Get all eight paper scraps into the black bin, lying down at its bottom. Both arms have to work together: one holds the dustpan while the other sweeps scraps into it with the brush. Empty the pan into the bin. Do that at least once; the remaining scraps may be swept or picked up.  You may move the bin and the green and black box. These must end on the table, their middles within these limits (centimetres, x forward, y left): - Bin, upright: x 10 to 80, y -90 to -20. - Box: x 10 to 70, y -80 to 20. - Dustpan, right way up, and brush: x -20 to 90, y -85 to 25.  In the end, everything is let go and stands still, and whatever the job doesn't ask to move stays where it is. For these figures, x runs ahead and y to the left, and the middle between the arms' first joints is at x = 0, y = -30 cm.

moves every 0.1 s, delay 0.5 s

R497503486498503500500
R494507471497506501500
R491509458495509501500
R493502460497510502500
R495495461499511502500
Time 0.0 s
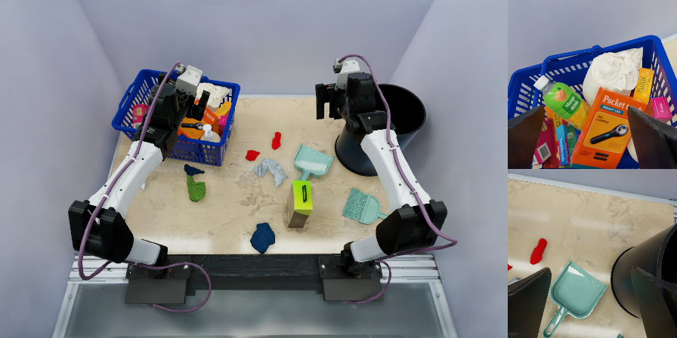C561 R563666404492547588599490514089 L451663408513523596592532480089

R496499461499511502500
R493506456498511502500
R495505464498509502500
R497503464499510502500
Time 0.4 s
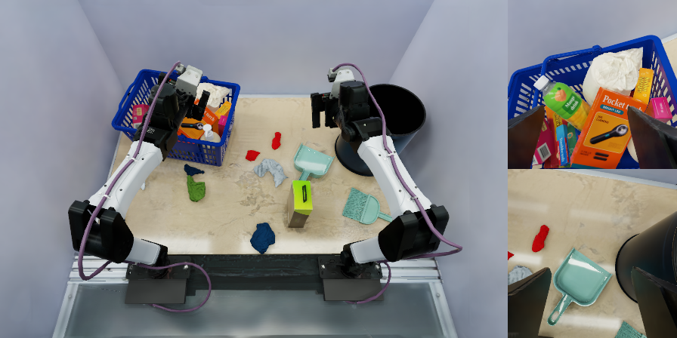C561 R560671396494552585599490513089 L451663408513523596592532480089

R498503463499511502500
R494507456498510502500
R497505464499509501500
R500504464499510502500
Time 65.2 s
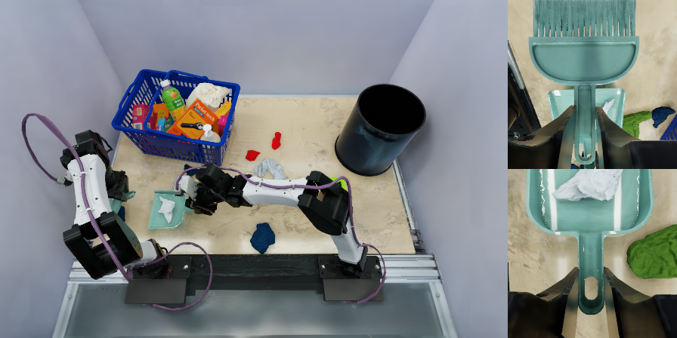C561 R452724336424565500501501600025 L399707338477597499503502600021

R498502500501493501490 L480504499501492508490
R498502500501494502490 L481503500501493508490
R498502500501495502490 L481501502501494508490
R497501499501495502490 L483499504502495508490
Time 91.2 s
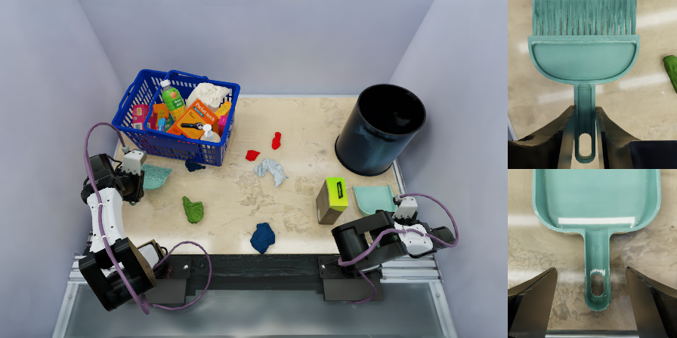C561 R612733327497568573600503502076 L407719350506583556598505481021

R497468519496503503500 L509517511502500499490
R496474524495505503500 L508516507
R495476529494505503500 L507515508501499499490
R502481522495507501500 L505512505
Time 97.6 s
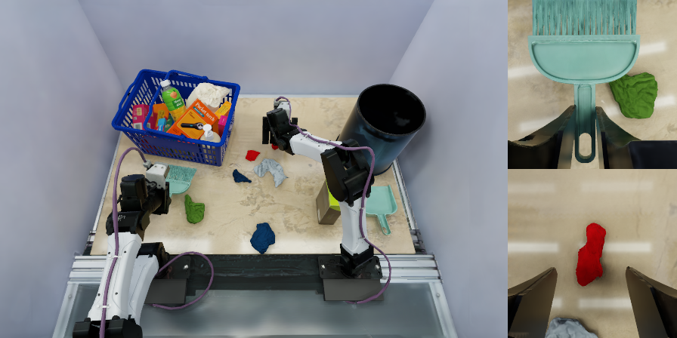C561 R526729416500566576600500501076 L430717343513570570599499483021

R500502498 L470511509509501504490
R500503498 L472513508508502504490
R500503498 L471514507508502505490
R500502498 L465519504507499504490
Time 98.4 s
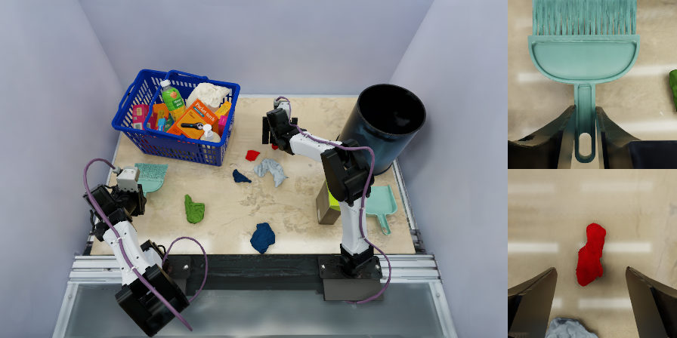C561 R526729416500565576600500501076 L406722346502563578600502496021

R500502499 L492515504504501503490
L498513502504502503490
L503510502504502502490
L506513500503502501490
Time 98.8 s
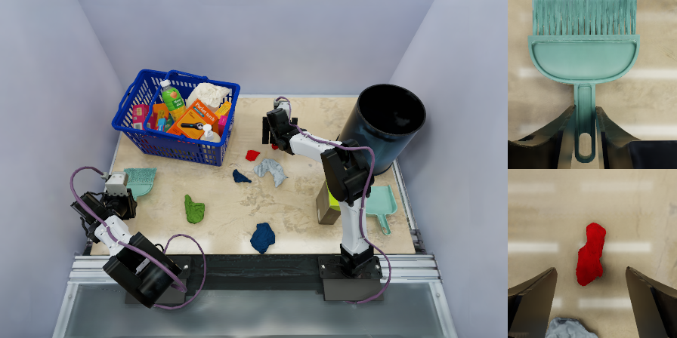C561 R526729416500566575600500501076 L397730345498563578600501502021

L508514499
L508513498501502499490
L507511499
L507511499501502499490
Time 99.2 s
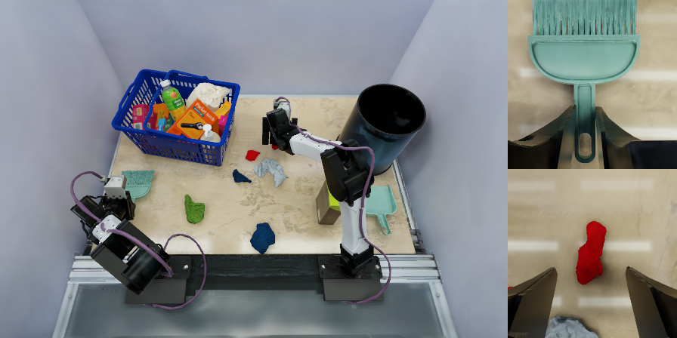C561 R526730416499566575600500501076 L394735345497562578600501503021

L508512498
L508510498
L508507498
L506504499
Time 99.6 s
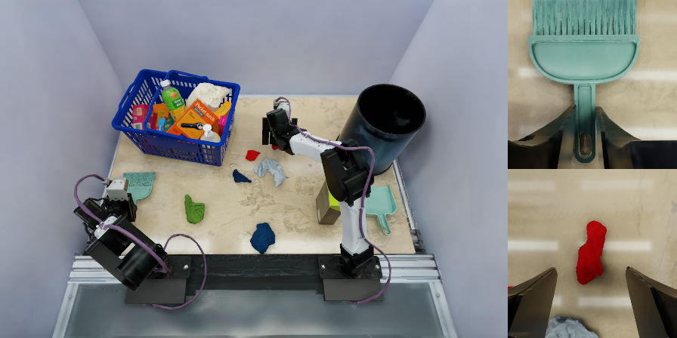C561 R526730416499566575600500501076 L394738344497563578600500503021

L506504499
L507504499
L507504499
L507503499
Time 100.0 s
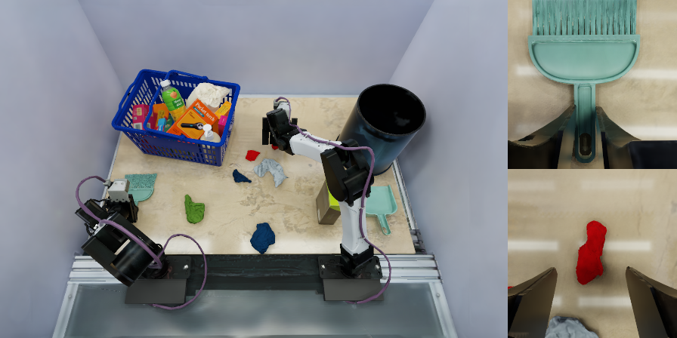C561 R526730416499566575600500501076 L395740344498563577600499503021

L504501500
L503501500
hold
hold
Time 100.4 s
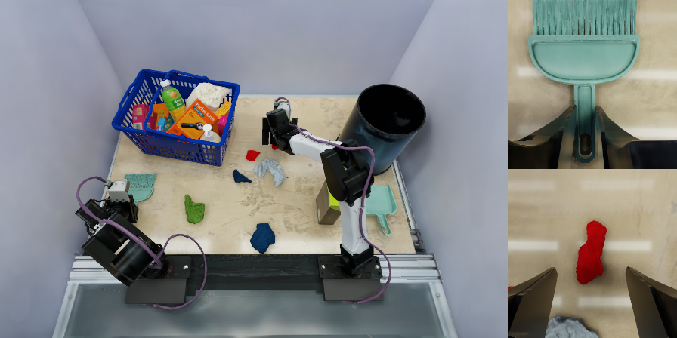C561 R526730416499566575600500501076 L395740344498563578600500503021

hold
hold
R499511506501500501495
R497523513502500501495
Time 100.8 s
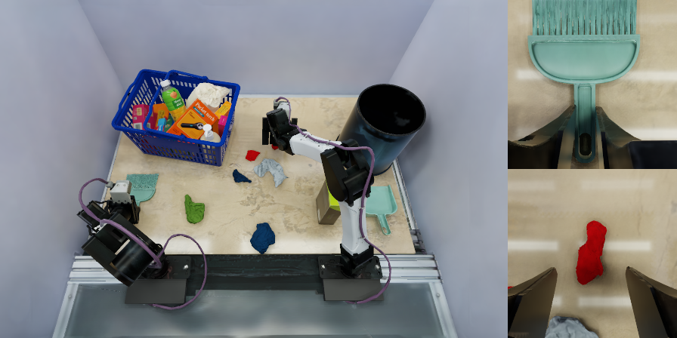C561 R526730416499566575600500501076 L396741344499562579600500502021

R498528514502500501489
R498525513502500501489
R498510511503500502489
R498499511504500502489
R500499508503500501489
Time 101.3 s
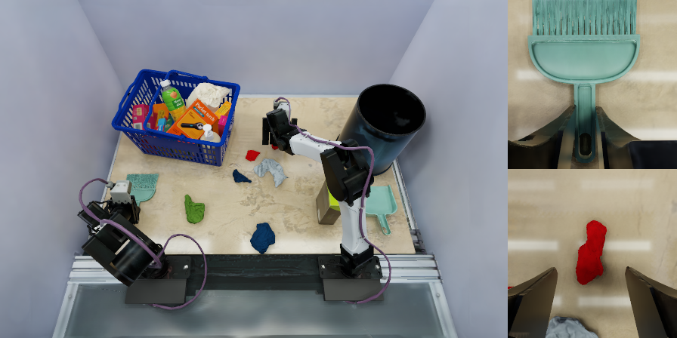C561 R526731416499567575600500501074 L396741344499562579600500502021

R501499506502500501489
R502499505502500501489
R502499504501500501489
R502499504501500501489
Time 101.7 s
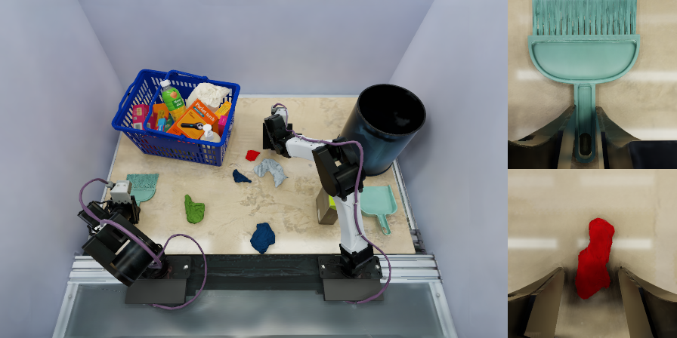C561 R525740417499568574600499501059 L396741344499561579600500502021

R502499504501501501489
R502499504501501501489
R502499504501501500489
R502499502500501500489
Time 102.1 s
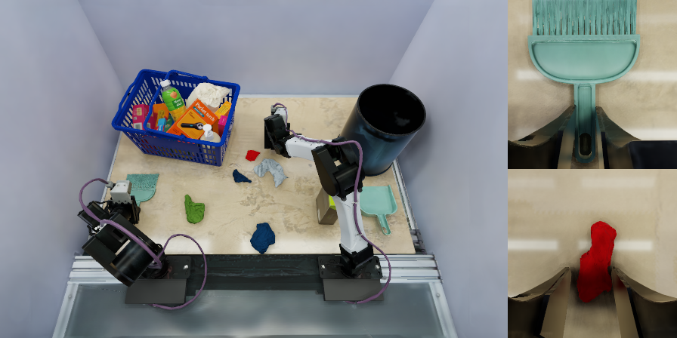C561 R525740418499567574600500502043 L396741344499562579600500502021

R502499500500501500489
R503490493499500499495
R503481487498500499495
R507464482497499498495
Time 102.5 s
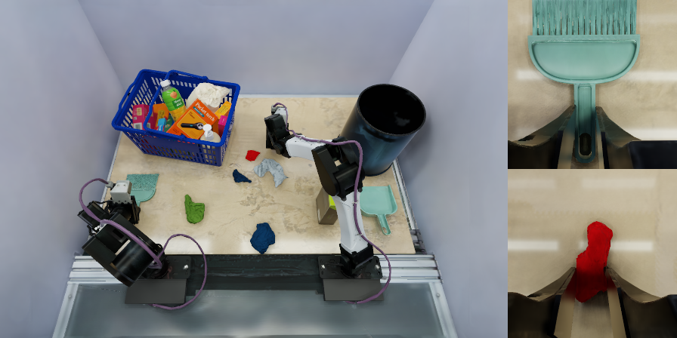C561 R525740419499567575600500502032 L396741344499562579600500502021

R512448477497499498505
R522430479
R531423482499499498500
R541426483498499497500
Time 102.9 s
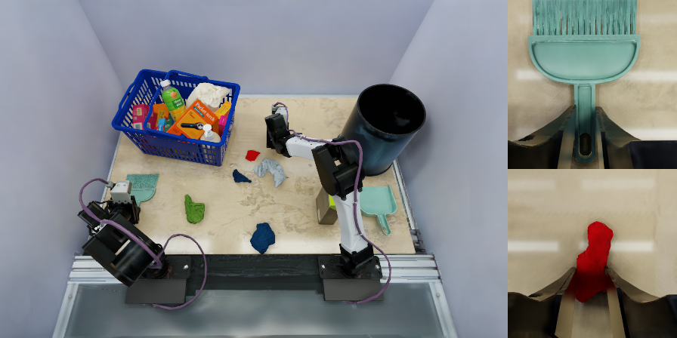C561 R525740419499567575600500501032 L396741344499562579600500502021

R545432484496499496500
R543434484496498496500
R541431483496497497500
R541430481497497497500
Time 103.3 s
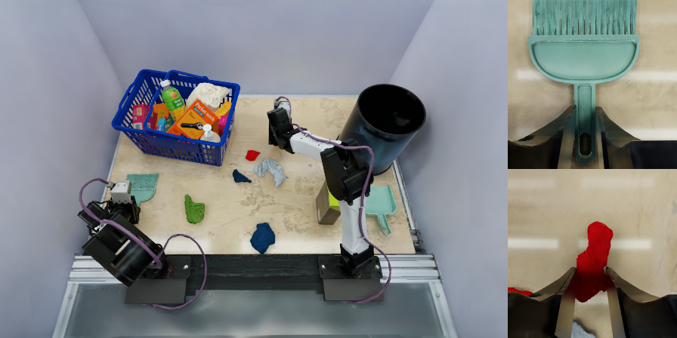C561 R528727416499567574600500502032 L396741344499562579600500502021

R542429480498497498500
R543432479498496498500
R544435477498496498500
R546438477497496498500
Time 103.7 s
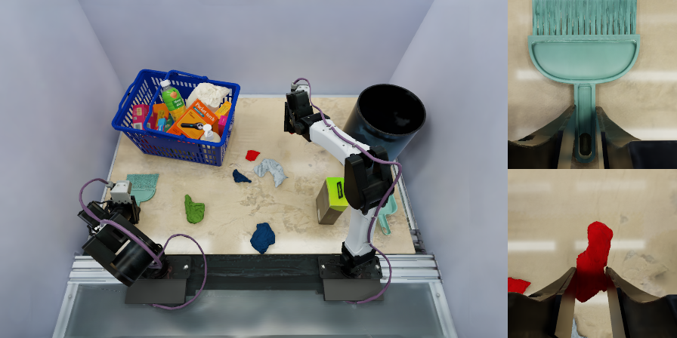C561 R541708416501567574600499499032 L396741344499562579600500502021

R546440476497495498500
R549445476498495498500
R551450476498495499500
R548467477497495499500
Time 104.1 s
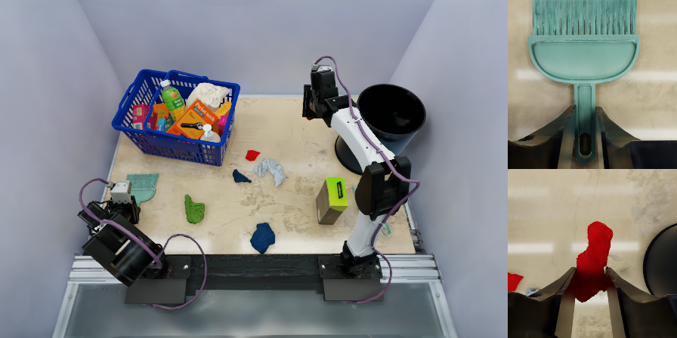C561 R554687416502566575600499499032 L396741344499562579600500502021

R543477480497494499500
R537490484497494499500
R521498487496493500500
R522503491496494500500
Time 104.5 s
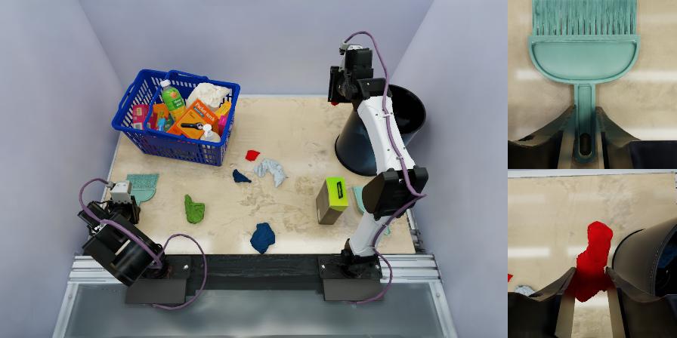C561 R571668415503563577600498498032 L396741344499562579600500502021

R525506493497495500500
R533508494497496500500
R527507493498497500500
R526510495498496500500
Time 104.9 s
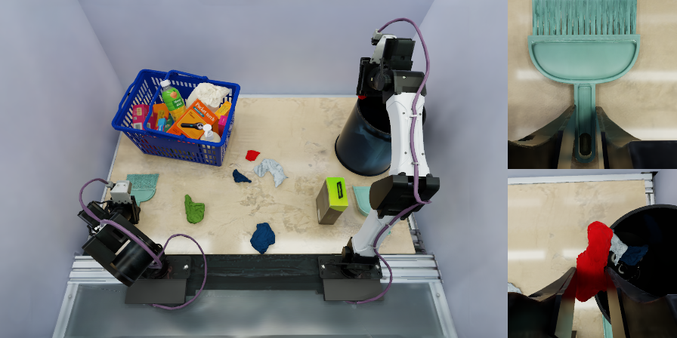C561 R588659412504562578600497497032 L396741344499562579600500502021

R524513496498495501500
R529518497497496501500
R526518498497497501500
R521519498497497501500
